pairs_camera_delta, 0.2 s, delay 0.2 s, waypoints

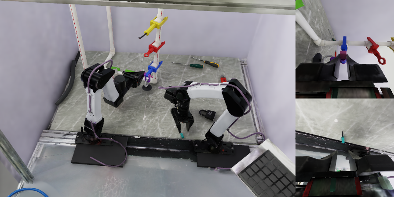R 180 156 1343, 1 69 72, 97 -18 16, 40. L -35 -140 1503, 45 -67 60, 0 -66 -75, 19. Camera 1165, -1 -68 -74

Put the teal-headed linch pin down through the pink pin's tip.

R: position x=+1 y=+12 z=+13 rotation rx=-0.5 ry=+0.3 rz=-0.1 grip=-1 | L: position x=+0 y=+0 z=+0 rotation rx=+0.0 ry=+0.2 rz=-0.6 grip=-19
